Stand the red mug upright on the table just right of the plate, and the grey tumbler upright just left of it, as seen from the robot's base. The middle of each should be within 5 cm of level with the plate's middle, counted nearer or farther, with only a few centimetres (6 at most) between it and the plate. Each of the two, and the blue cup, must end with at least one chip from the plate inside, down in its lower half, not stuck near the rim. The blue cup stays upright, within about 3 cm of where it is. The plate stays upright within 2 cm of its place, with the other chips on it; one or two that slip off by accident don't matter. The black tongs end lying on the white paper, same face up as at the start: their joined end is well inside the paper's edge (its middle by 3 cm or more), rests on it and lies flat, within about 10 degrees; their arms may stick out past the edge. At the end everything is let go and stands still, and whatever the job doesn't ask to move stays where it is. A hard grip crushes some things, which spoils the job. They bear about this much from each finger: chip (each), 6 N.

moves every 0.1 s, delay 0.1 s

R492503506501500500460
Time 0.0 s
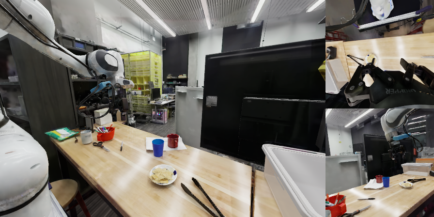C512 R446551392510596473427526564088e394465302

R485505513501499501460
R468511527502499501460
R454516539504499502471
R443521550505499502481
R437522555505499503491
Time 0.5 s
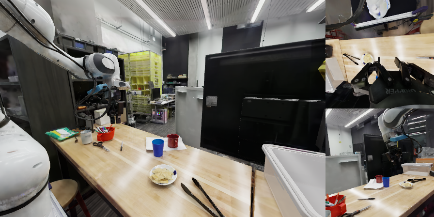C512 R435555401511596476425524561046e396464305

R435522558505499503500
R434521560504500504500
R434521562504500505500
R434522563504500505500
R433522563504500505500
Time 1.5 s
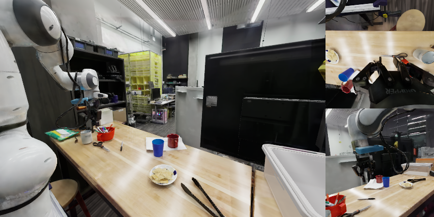C512 R386572441505599490419510558046e406467337

R435524566503499503500
R434525567504499503500
R434526567504499503500
R433526567504500503500
R436525565504500503500
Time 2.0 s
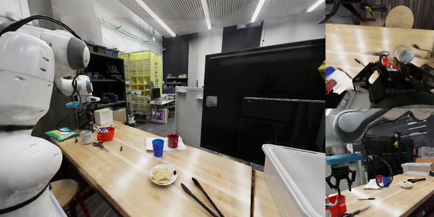C512 R362581461503600496416504554046e408477360

R440524564504500502500
R453520554503500502500
R464516545
R481509530
R493503519
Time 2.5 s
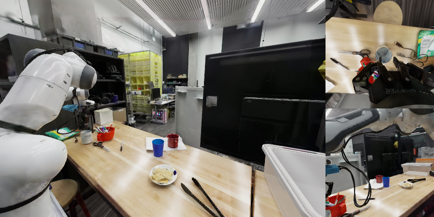C512 R343588478498600500415498552046e403491376

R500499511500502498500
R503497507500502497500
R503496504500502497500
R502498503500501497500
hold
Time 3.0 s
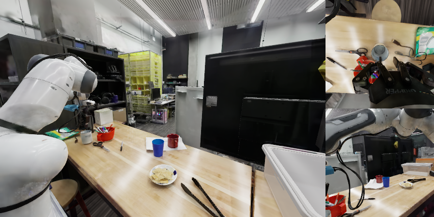C512 R343588481499600500416499554046e402494379

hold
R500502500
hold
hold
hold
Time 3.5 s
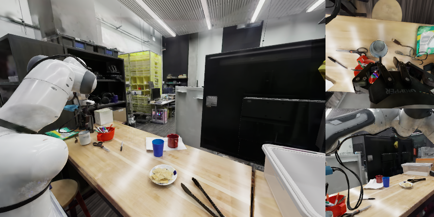C512 R343588481500600500416500554046e401495379

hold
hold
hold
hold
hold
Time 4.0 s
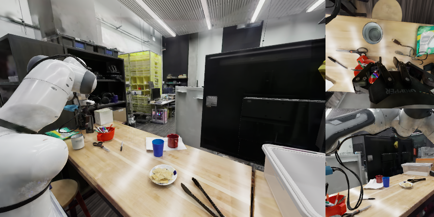C512 R343588481500600500416500554046e401495379

hold
R497499490
R494500481
R487501460
R481501441
R482506438
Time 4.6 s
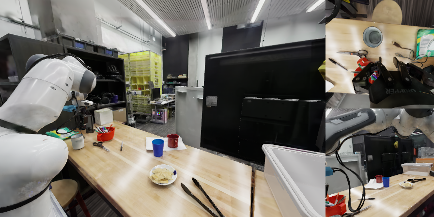C512 R339589475501600499415501553046e401493377

R488511441
R497526458
R503540474500502502500
R505543486500502503500
R505541493501502502500
